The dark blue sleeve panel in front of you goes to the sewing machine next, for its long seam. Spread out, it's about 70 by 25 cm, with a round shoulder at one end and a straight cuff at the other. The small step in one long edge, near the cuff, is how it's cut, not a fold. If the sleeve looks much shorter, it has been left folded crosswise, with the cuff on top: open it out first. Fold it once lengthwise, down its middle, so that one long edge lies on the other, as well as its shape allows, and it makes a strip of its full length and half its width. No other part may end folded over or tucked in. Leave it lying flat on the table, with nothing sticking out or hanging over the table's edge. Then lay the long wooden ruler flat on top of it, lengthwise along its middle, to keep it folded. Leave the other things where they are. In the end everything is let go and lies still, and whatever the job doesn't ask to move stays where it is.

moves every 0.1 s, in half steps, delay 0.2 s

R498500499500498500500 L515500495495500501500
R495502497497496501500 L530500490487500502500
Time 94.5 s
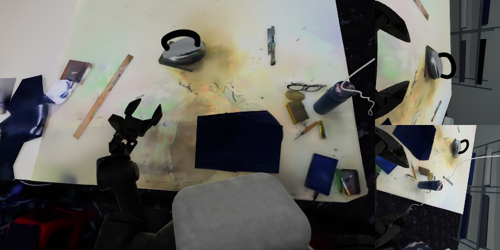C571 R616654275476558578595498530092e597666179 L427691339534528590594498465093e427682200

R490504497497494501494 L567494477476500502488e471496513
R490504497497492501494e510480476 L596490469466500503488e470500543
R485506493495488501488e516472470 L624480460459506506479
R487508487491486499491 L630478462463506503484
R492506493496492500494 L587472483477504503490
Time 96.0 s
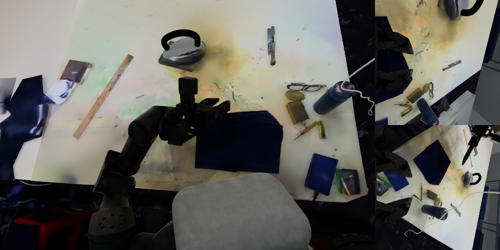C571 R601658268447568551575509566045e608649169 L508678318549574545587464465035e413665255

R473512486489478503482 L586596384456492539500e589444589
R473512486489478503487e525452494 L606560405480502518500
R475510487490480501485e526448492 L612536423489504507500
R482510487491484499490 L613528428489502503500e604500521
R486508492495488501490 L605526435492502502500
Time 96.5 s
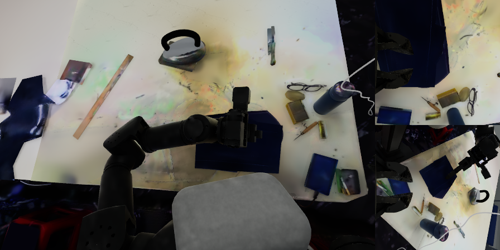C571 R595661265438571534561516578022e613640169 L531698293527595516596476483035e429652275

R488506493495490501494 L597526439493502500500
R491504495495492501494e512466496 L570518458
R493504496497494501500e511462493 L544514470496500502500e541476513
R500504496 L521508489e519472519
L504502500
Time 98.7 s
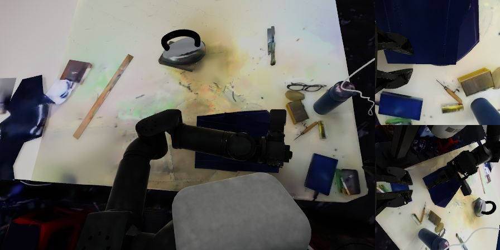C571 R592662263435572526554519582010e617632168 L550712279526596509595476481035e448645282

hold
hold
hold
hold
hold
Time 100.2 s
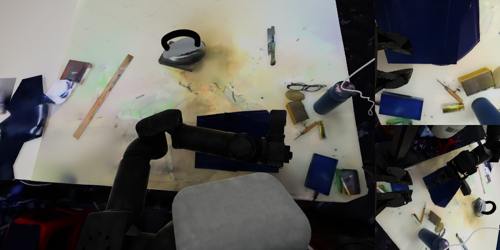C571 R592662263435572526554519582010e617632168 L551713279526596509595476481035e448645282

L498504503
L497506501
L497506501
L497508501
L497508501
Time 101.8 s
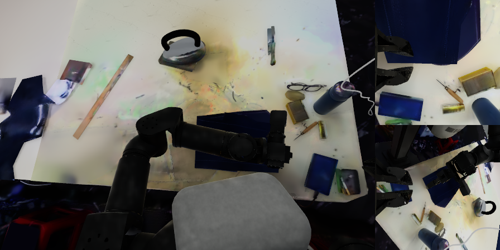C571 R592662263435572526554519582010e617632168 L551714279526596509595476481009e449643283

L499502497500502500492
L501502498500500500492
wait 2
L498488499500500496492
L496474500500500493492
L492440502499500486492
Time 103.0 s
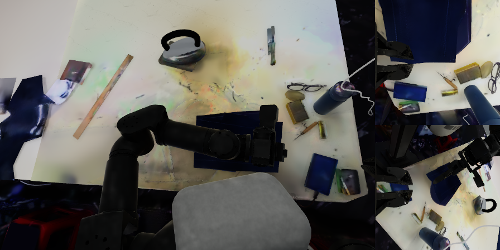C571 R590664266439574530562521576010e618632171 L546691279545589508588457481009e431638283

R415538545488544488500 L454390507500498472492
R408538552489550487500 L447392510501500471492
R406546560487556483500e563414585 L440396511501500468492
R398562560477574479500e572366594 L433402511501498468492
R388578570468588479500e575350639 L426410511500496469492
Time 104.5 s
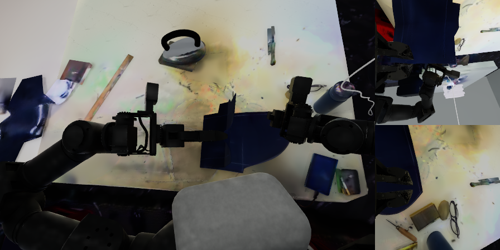C571 R546704316504592539597506476010e617605254 L501638283589545507546413484009e371615239

R498508499
R502504497
R503504495
R503504495
R502502497
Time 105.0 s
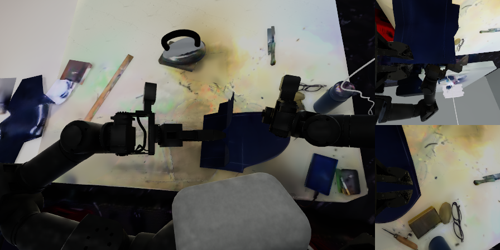C571 R545705318506592538596505473010e612606261 L501638283589545508546412484009e371615238

hold
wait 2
R507508500
R513516501
R524530503
R531540502
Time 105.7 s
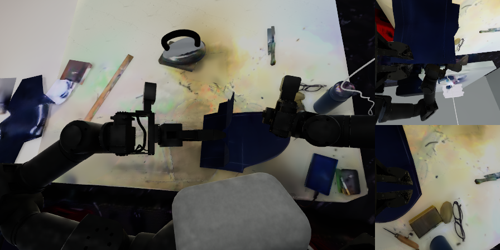C571 R546707318506592538596505472010e612607260 L501637283589545508546412484009e371615238

R525534501
R513526498
R503518499
R500518500
R497510501
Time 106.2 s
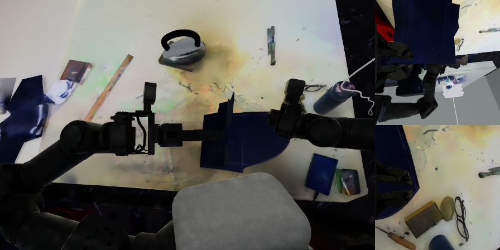C571 R551714318506593537596505472010e613609259 L501637283589545508546412484009e371615238

R498506499
R499504497
R499504497
R499504497
R499504497
R499504497
R499504497
R499504497 L486496501
R499504497 L471492501501498498492
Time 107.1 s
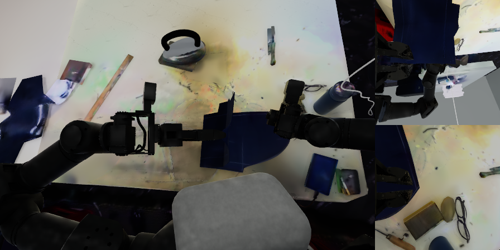C571 R551715319506592538596505472010e613610260 L501637283589545508546412484009e371613236

R499504497 L437480509501496491492
R499504497 L409474511500494488492
R499504497 L387482521500492493492
R499504497 L380486517500494493492
R499504497 L377496519499492497492
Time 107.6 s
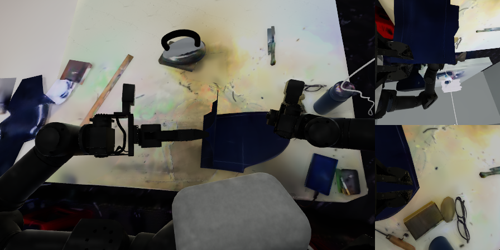C571 R551715319506592538596505472010e613610260 L485632283592538509539409484009e369604223

R499504497 L377504519498490503492e508454449
R499504497 L378512517499490509492e508460460
R499504497 L378520517500492512492
R499504497 L381528515498492511492
R499504497 L383534516498490511492
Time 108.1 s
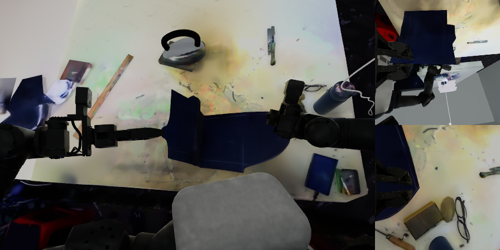C571 R551715319506592538596505472010e613610260 L452634286590542514544411487009e369595210

R499504497 L389544515499492513492
R499504497 L392550512498492515492e501496498
R499504497 L401558513497492517492e501492503
R499504497 L402568508497492521492
R499504497 L410576506497494521492
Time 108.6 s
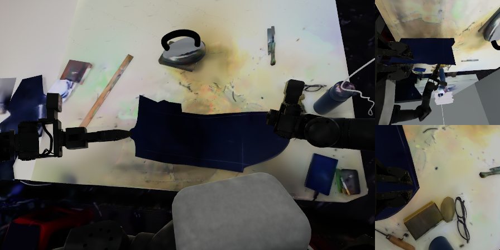C571 R551715319506592538596505472010e613610260 L424647289581555519557419491009e369595209

R500504496 L419580507495494520492
R500504496 L427588505494494522492e501490510
R499504497 L431594505496494523492e503486511
R500504496 L438604498492496521492
R500504496 L445608498492496514492
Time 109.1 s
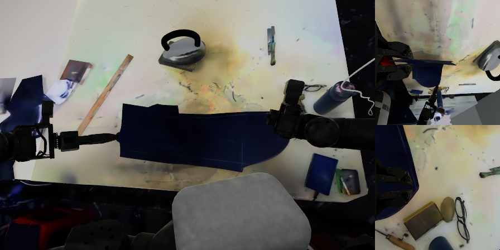C571 R551715319506592538596505472010e613610260 L405667291568570521572431496009e369596211

R500504496 L454614498491498511492
R500504496 L460618497491498511492
R500504496 L472614497492498509492
R500504496 L475610494492498509492
R500504496 L484590492493498508492
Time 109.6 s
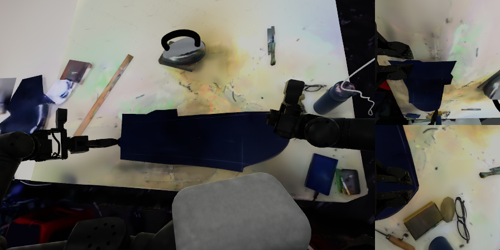C571 R551715319506592538596505472010e613610260 L394694292559578519580440500009e368601217

R500504496 L489570491494500506492
R500504496 L491554492497500505492
R500504496 L492546493
R500504496 L493528491496500502518
R500504496 L495512492496500502518
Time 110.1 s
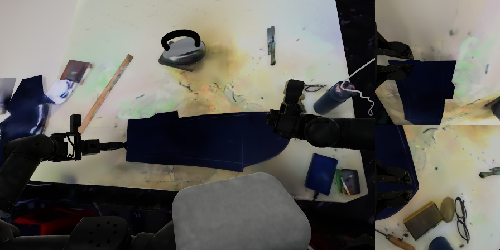C571 R551715319506592538596505472010e613610260 L391710292556581518582443502010e368606222

R500504496 L496504495498500503514
R500504496 L499502497499500502506
R500504496
R500504496
R500504496
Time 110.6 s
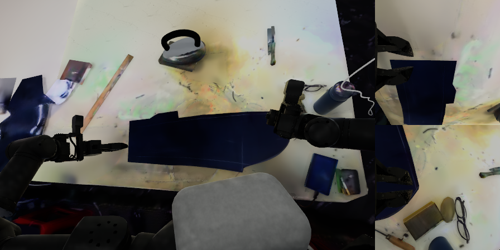C571 R551715319506592538596505472010e613610260 L391711292554582517583444503025e368607222

R500504496
R500504496
R500504496
R500504496
R500504496
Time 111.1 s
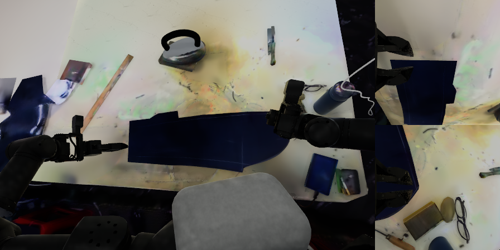C571 R551715319506592538596505472010e613610260 L391711291554582517583444503025e368606222

R500504496 L496488500
R500504496 L491476499
R500504496 L508462498509512501500
R500504496 L527454493515526502500
R500504496 L558458486522542502500
R500504496 L578464484528550503500
R500504496 L590470475528554503505
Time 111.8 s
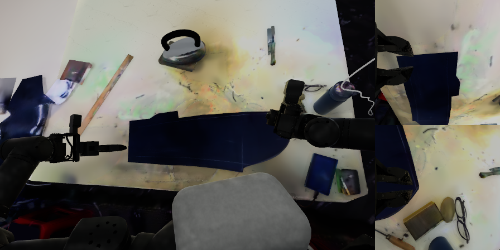C571 R551715319506592538596505472010e613610260 L395703289556582514583446484025e368602218

R500504496 L589472472527554502505
R500504496 L588474474527554502506
R500504496 L587476475528554503500
R500504496 L588484474528554503500
R500504496 L588490474527554502500
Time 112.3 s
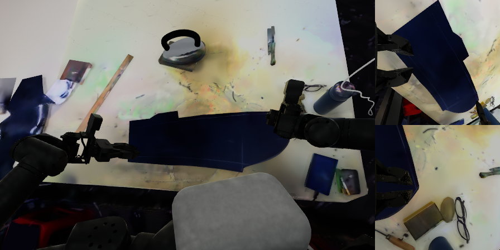C571 R551715319506592538596505472010e613610260 L416697283558581507564460435031e369596212

R500504496 L597502470527554502500
R500504496 L606512468527554502500e498504522
R500504496 L612526462525554501500e496518537
R500504496 L608536464525556501500
R500504496 L601536468523550500500
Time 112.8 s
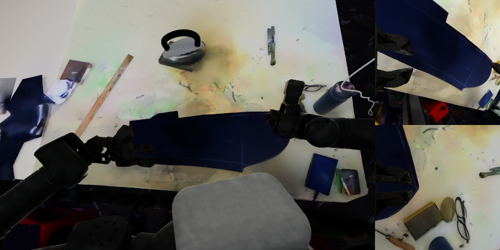C571 R551715319506592538596505472010e613610260 L439699276556583501526483405031e369598214

R500504496 L596532472522546499500
R500504496 L568522476514532499500
R500504496 L545512483508520498500
R500504496 L520506494504508500500
R500504496 L510502495
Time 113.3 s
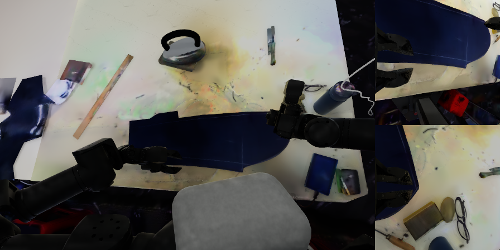C571 R551715319506592538596505472010e613610260 L457706271554584496493500400031e368607223

R500504496 L505500499
R500504496 L504500500
R500504496 L503500499
R500504496 L503500499
R500504496
R500504496
R500504496 L505512503
R500504496 L508524507
R500504496 L508532507500502500500
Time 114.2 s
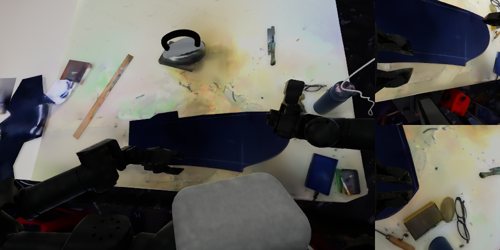C571 R551715319506592538596505472010e613610260 L459707271554584496492500400031e368610225

R500504496 L506534506
R500504496 L502528504
R500504496 L499522502
R500504496 L499512502500500500468
R500504496 L500506500500500500468
